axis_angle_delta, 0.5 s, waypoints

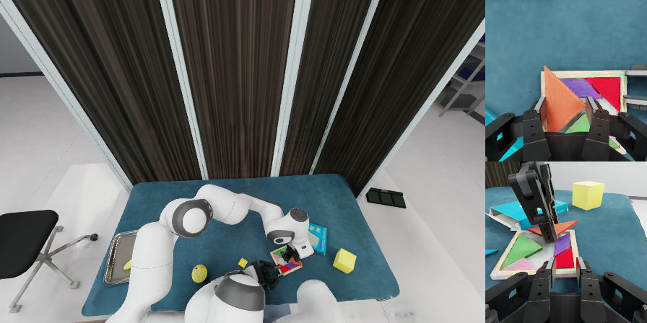R 243 -180 25, 30 -89 -35, -95 -32 0, 26. L 298 -259 37, -17 -7 -98, -35 94 0, 47. Camera -47 -15 1090, 69 -1 -72, -2 -100 -1

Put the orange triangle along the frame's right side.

right position: -0.2 1.5 -2.6; rotation: 0.94 0.29 0.18 4.3; gripper: 2.6
left position: 0.1 0.4 0.3; rotation: 0.67 -0.74 -0.01 1.0; gripper: 3.3
